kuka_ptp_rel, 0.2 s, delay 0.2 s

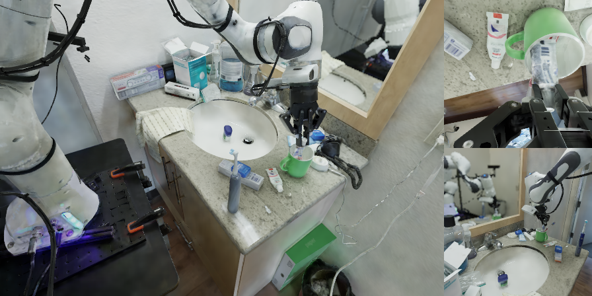R joints 7 31 -18 -98 -21 124 109, 634 -191 139, -11 -42 -90, 96 -27 1, 20. Camera 170 -516 606, 37 61 -70, 87 -50 2

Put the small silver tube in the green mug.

PTP_REL {A1 0.03, A2 0.26, A3 0.05, A4 0.02, A5 0.00, A6 0.19, A7 0.18}
GRIP(0.3)
